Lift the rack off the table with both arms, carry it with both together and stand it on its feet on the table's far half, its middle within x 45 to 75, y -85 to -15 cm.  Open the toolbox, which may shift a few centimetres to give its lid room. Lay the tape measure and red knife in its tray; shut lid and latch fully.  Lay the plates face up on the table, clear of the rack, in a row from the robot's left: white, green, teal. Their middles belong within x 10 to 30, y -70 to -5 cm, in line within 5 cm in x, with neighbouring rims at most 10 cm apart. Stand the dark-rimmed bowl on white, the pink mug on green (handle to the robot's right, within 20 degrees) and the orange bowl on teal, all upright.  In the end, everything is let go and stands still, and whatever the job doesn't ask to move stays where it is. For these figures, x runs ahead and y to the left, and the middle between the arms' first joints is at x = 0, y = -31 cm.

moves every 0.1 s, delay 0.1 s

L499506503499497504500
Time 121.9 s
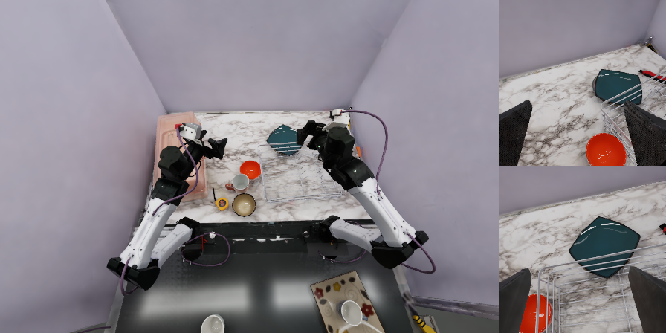C561 R553651375488521597598520508091 L468636363546486588587490452090

L498513506498494508500
L496522510497490514491
L495529514497487519491
L491533516496484522487
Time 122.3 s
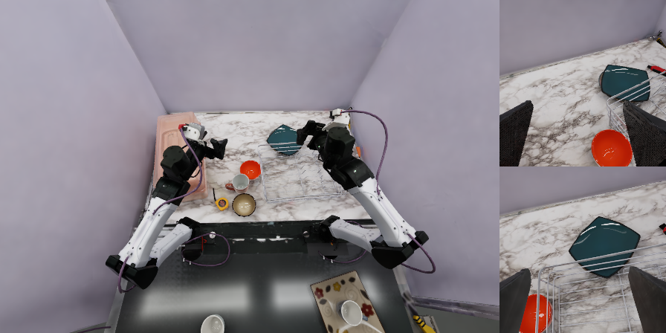C561 R553651375488521597598520508091 L468639364543490590590495456085

L488536518496482524493
L486536518496481525489
L484534517497480525494
L483533517497480525490
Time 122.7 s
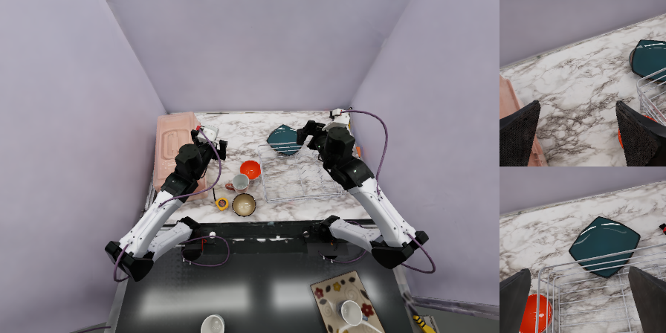C561 R553651375488521597598520508091 L469652370530505595594515470070

L483532516497481525494
L483530516497481524489
L483527515497481524493
L484525515498481523490
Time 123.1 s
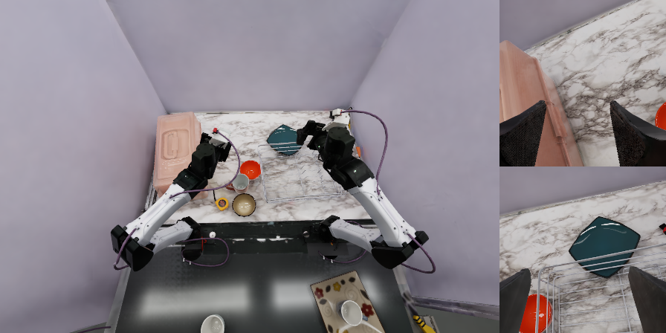C561 R553651375488521597598520508091 L468663374515516598592534481061

L484523515498482522494
L485522515499482522490
L485521514499482521493
L486521514498482521491
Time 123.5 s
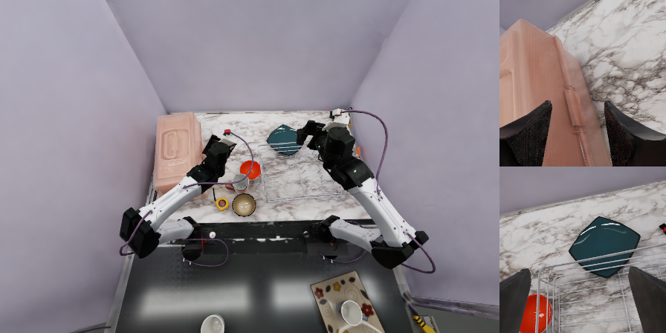C561 R553651375488521597598520508091 L465674380495523597583554491050

L486522513498482521494
L486521513498482521500
L487518513499483520500
L487516513499483520500
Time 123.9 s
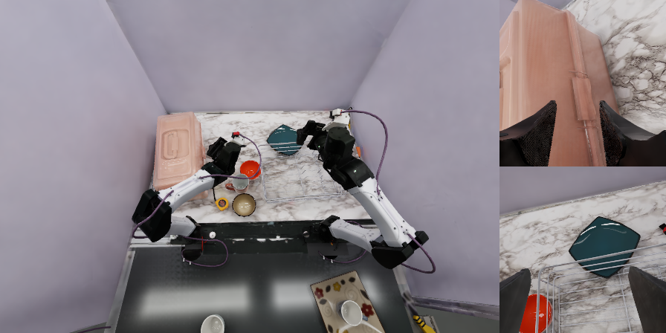C561 R553651375488521597598520508091 L462687384475527593569572497043

L488513514499483520500
L488511515499482519500
L489509516500482519500
L487508516501482519500
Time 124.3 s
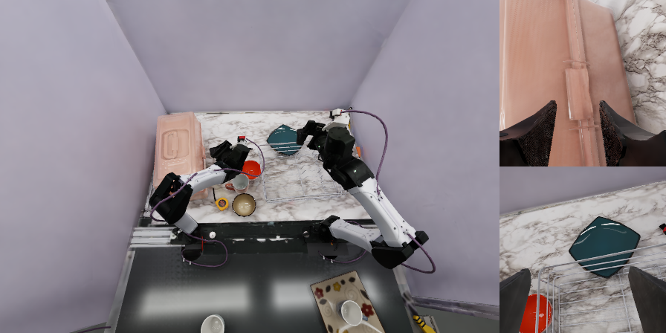C561 R553651375488522597598520508091 L460699388458527587551586498043

L485508514500482519500
L486502511501485514500
L489498510502487512500
L490495507502488511500
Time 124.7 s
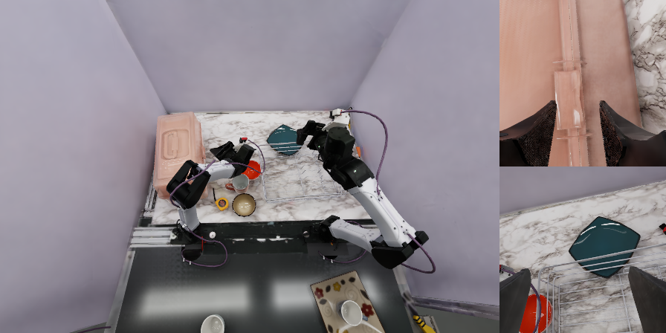C561 R553651375488522597598520508091 L457707392444523579536593499043

L490497507501488511500
L490500506500489510500
L491498504500491509500
L491496502501492508500
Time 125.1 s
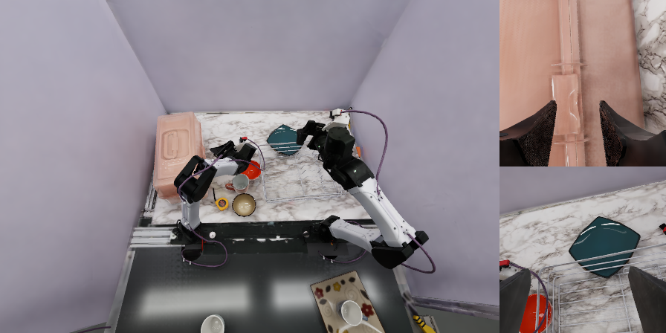C561 R553651375488522597598520508091 L456711395436519574526596499043

L492496503501492507500
L492497504501492507500
L492498505501492508500
L492496502501493506500
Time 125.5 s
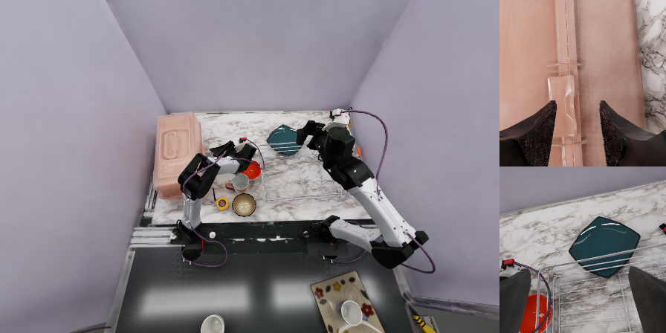C561 R553651375488522597598520508091 L455713396433517572522597498043

L494494501502494505500
L496490501503495503500
L496489501504495502500
L496491501503496502500
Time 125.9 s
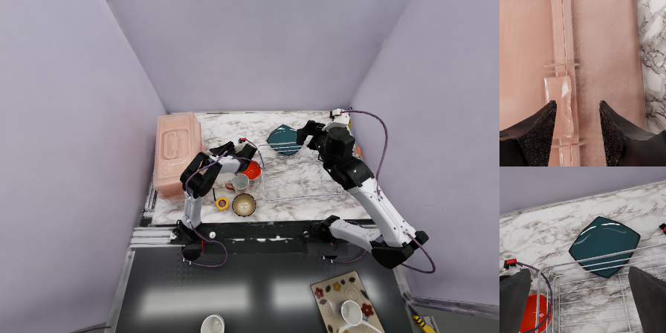C561 R553651375488522597598520508091 L454714396431516570519598497043

L496491501503496502500
L496493501503497502500
L497495500502498502500
L498498500
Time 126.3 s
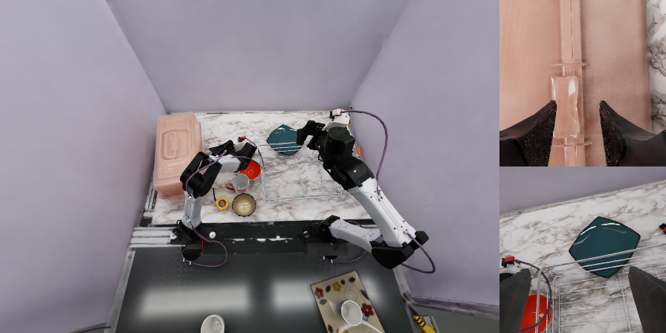C561 R553651375488522597598520508091 L453712396429513569518598500043

hold
hold
hold
L500502499
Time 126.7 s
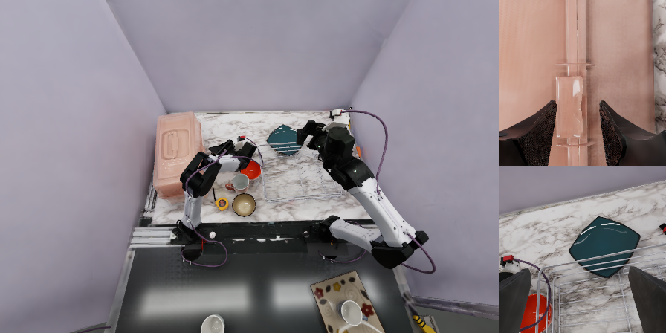C561 R553651375488522597598520508091 L453711397428511568517598502043

L499503499
L499503498
L499503498
L499503498
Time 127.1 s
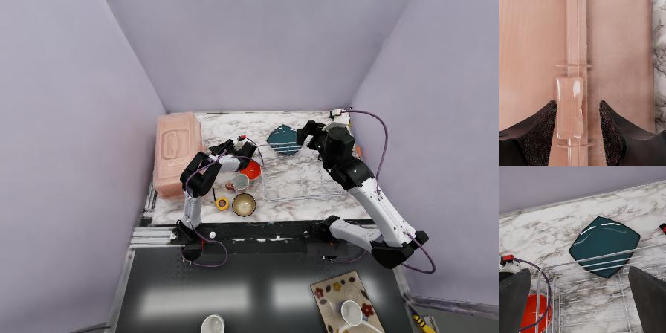C561 R553651375488522597598520508091 L453711397428511569517598502043

L500502499
hold
hold
L495500498
L491498496
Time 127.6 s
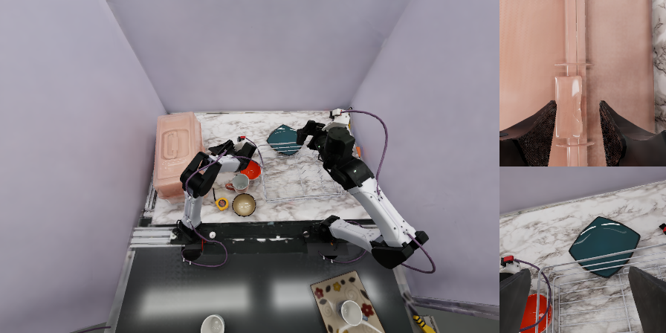C561 R553651375488522597598520508091 L453711397428511569517599501043

L488496496499499499500
L491491499
L494485501504500496500
L495485500504501496500
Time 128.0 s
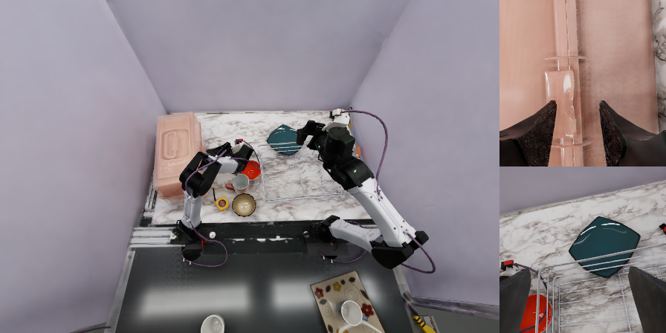C561 R553651375488522597598520508091 L449714395426512567514599498043

L494484499504501496500
L493483501504501496500
L495483502505501495500
L498484503504501495500
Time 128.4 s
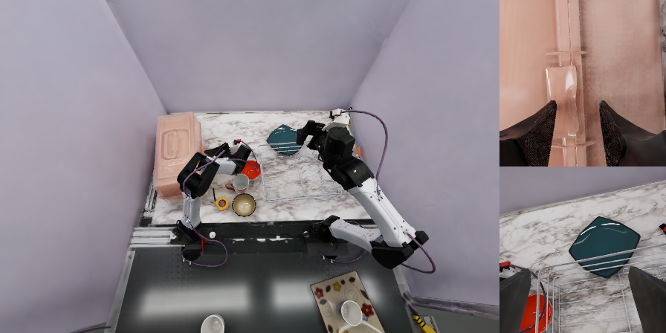C561 R553651375488522597598520508091 L446714393426512566513599497043

L501485504504502495500
L501486504504502495500
L501487504504502495500
L501487504504502495500
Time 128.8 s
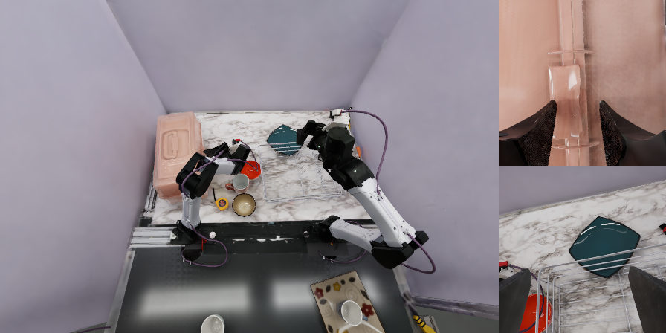C561 R553651375488522597598520508091 L446713393426512566514599498043

L502489503504501496500
L502493502502501497500
L502499502
L501501502
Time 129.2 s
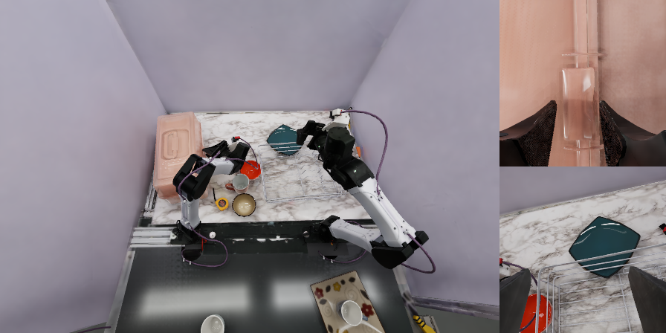C561 R553651375488522597598520508091 L446709394427512568517599501043

hold
hold
hold
L496499500
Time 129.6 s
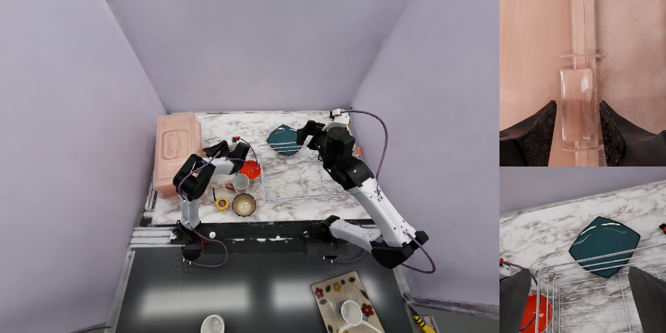C561 R553651375488522597598520508091 L446710394428513568517598500043

L491499500501498500500
L488499499
L486499498
L490499497
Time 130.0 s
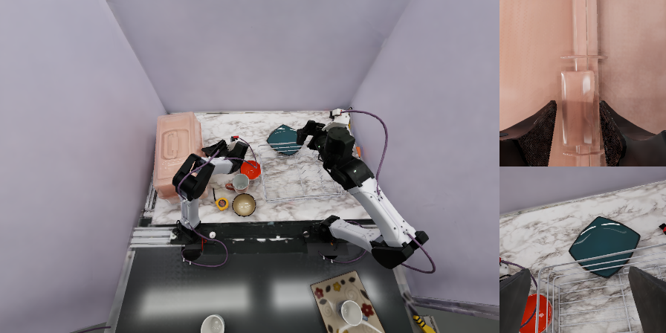C561 R553651375488522597598520508091 L443709394426513566518598501043

L495500497
L496496498
L496494497
L497491497
